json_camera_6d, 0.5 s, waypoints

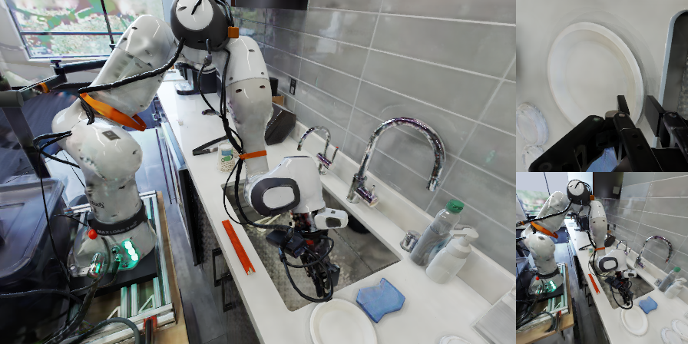R 164 300 627, 20 98 5, -37 3 93, 24. Camera 811, 5 -82 -57
{"arm": {"position": [0.164, 0.300, 0.627], "rotation": [-0.908, 0.203, -0.367, -0.369, 0.032, 0.929], "gripper": 0.024}}

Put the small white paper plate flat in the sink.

{"arm": {"position": [0.161, 0.316, 0.640], "rotation": [-0.907, 0.204, -0.369, -0.370, 0.031, 0.928], "gripper": 0.024}}
